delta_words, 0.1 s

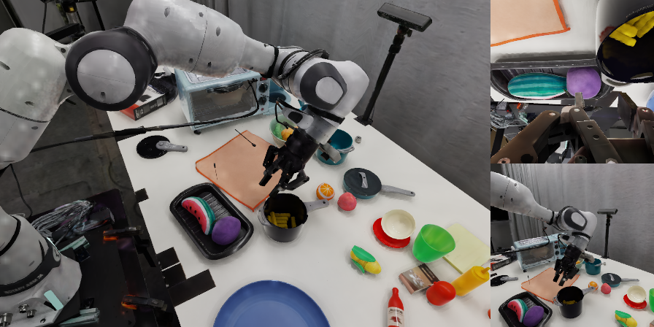R 62 559 473, -55 76 -34, 54 1 -84, 40. Camera 690, 0 71 71, 100 0 0

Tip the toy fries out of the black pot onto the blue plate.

R right 11 up 8 away 9 tipnear 3 cw 1 tipleft 4 close 1
